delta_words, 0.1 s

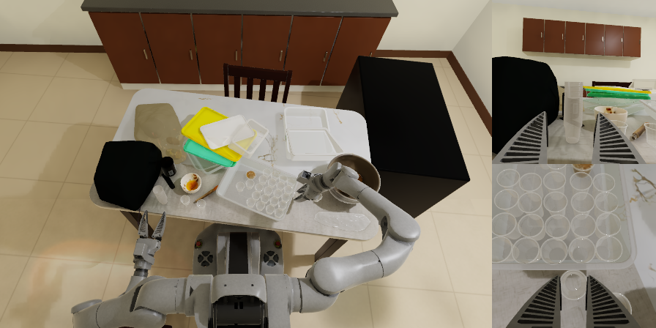R 292 1279 603, -31 94 15, 41 -1 91, 40. L -382 1243 485, 9 -9 99, 100 0 -9, 75. Camera 1322, 2 85 52, 100 -3 0

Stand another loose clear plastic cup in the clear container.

R near 1 tipaway 0 close 1 L right 0 tipaway 0 open 1
